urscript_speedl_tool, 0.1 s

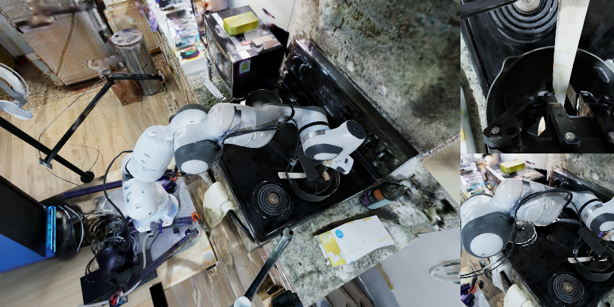R 335 877 354, -13 99 -3, -20 1 98, 25. Camera 1045, 0 89 46, 100 0 0

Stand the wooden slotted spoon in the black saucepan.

speedl(in_tool([-0.005, 0.001, 0.020, -0.01, 0.00, -0.03]), a=5)
rq_move(255)
